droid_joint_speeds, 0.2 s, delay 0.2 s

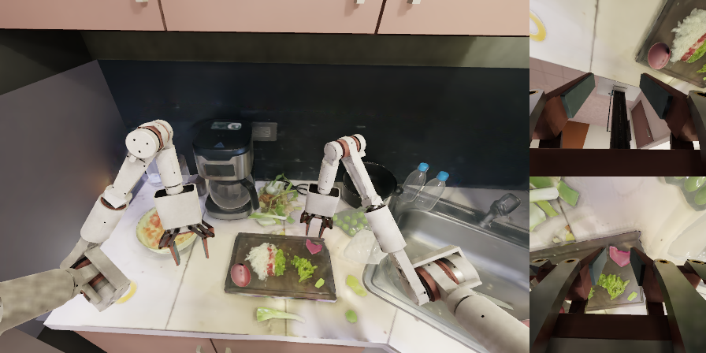R joints 149 -91 -113 -72 24 126 43, 572 -158 230, 1 0 -100, -25 -97 -1, 35. L joints -130 -90 132 -115 -65 138 -102, 421 182 327, -25 -7 -97, 28 -96 0, 63. Torso joints 601. Base. Camera 112 1 843, 77 0 -64, 1 -100 0

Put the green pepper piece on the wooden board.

[0.04, -0.09, 0.10, 0.20, -0.17, -0.11, -0.42, 0.56, 0.00, 0.00, 0.00, 0.00, 0.00, 0.00, 0.00, 0.19, 0.000, 0.000, 0.000, 0.00]
